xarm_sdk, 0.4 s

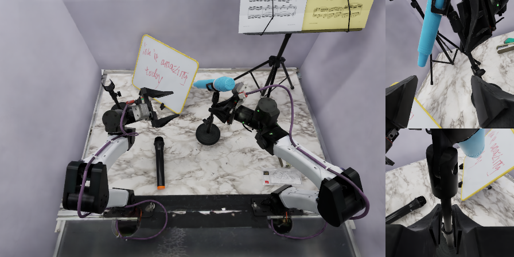R 305 -40 282, 51 86 0, 86 -51 -1, 12. L 295 109 321, 18 -96 22, -85 -26 -45, 75. Camera -165 35 949, 50 0 -87, -1 -100 -1
right.set_servo_cartesian([305.4, -40.4, 281.7, -72.6, -89.2, -47.8])
right.set_gripper_position(116)
left.set_servo_cartesian([294.6, 109.0, 320.6, -64.3, -59.8, 168.0])
left.set_gripper_position(750)

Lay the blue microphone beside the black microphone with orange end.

right.set_servo_cartesian([307.6, -41.3, 249.0, 38.2, -86.3, -158.6])
right.set_gripper_position(0)
left.set_servo_cartesian([293.7, 56.5, 344.9, -69.2, -55.7, 164.1])
left.set_gripper_position(761)
